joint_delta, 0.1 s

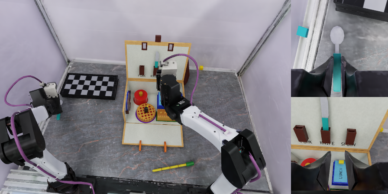R joints 37 98 71 15 33 3, 457 -64 256, 98 8 -17, 9 -99 5, 29. L joints 29 97 48 4 8 12, 361 486 45, 67 21 -72, 25 -97 -4, 14. Camera -83 -12 884, 55 3 -83, 8 -100 2

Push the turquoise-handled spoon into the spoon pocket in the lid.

R486415448383451532501 L448418464532472444486
